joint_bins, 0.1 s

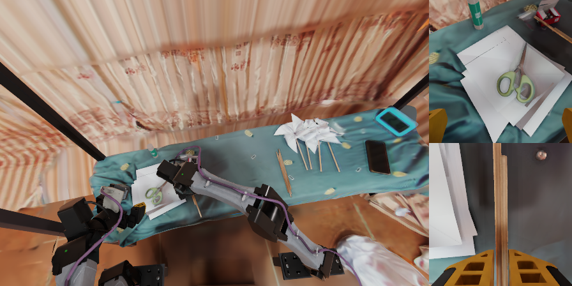R joints 57 139 122 -64 7 38, 291 106 52, 19 6 -98, 32 -95 1, 7. L joints 20 45 30 -36 31 32, 238 306 145, 69 -30 -66, -40 -92 0, 92. Camera 46 20 835, 50 -3 -87, -8 -100 -1

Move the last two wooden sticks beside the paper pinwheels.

128 128 128 128 128 128 0 128 128 128 128 128 128 254
